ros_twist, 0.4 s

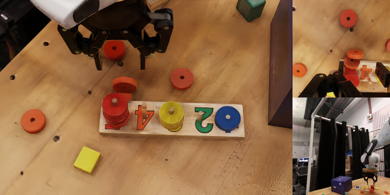R 536 -84 86, 3 -2 -100, 74 67 1, 52. Camera 768 -289 581, -30 34 -89, 75 67 0

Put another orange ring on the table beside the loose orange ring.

twist: {linear: {x: 0.000, y: 0.000, z: 0.000}, angular: {x: 0.00, y: 0.00, z: 0.00}}
gripper: {position: 0.052}
